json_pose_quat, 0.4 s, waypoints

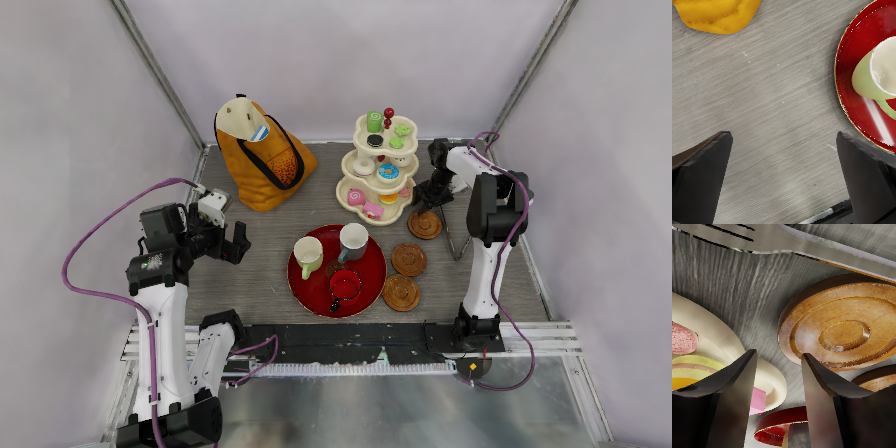R 411 -246 37, 1 1 -100, -93 -36 -1, 35. L 216 288 221, 72 -32 -61, -42 -91 -1, 86. Camera -116 16 854, 50 2 -87, -1 -100 -2
{"right": {"position": [0.411, -0.246, 0.037], "rotation": [0.006, -0.825, 0.565, 0.001], "gripper": 0.035}, "left": {"position": [0.216, 0.288, 0.221], "rotation": [0.089, 0.876, -0.196, 0.432], "gripper": 0.086}}

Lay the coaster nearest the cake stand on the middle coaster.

{"right": {"position": [0.410, -0.246, 0.017], "rotation": [0.005, -0.826, 0.563, -0.002], "gripper": 0.036}, "left": {"position": [0.216, 0.287, 0.220], "rotation": [0.086, 0.877, -0.197, 0.430]}}
